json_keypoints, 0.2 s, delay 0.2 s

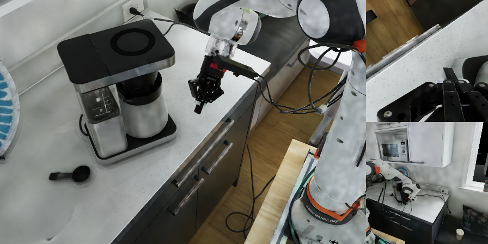R 430 -84 260, -1 67 -74, 58 61 54, 0. Camera 96 567 1057, 33 -56 -76, -86 -51 0
{"arm": {"points": [431.8, -165.0, 348.8, 424.3, -90.4, 254.5, 436.2, -78.1, 265.5]}}

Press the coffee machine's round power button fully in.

{"arm": {"points": [434.8, -166.5, 321.6, 439.3, -89.2, 229.3, 451.5, -78.1, 241.5]}}
